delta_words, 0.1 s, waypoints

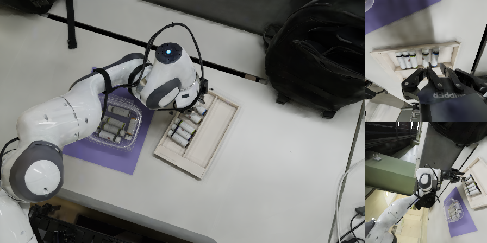R 45 1278 298, 24 95 -18, 59 1 80, 35. Camera 1334, -1 98 19, 100 1 0

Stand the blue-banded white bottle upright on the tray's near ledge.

R right 2 down 18 away 4 tipleft 1 open 1
